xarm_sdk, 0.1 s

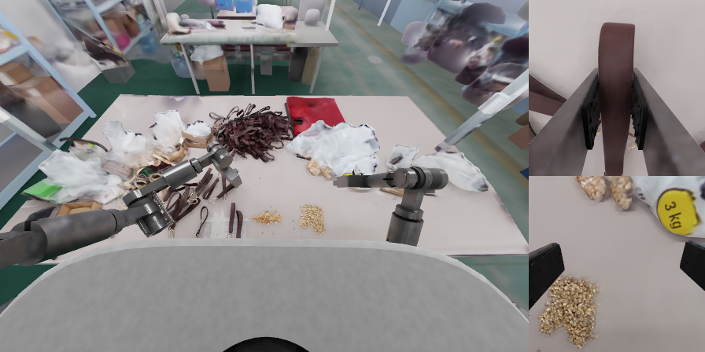R 481 -376 202, 50 1 -86, 1 -100 -1, 94. L 573 169 41, 9 -10 -99, -71 -71 1, 18. Base. Head 0 55. Camera 64 3 846, 58 -1 -82, 1 -100 1
right.set_servo_cartesian([481.2, -376.3, 202.4, -179.5, -30.1, 0.1])
right.set_gripper_position(846)
left.set_servo_cartesian([573.0, 169.3, 40.7, 179.6, -7.8, -45.0])
left.set_gripper_position(160)
base.move(0.0, 0.0, 0.0)
head.move(0.0, 54.9)

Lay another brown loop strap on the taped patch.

right.set_servo_cartesian([481.0, -376.4, 202.3, -179.5, -30.1, 0.0])
left.set_servo_cartesian([564.8, 169.0, 63.0, 179.5, -7.9, -42.1])
left.set_gripper_position(0)
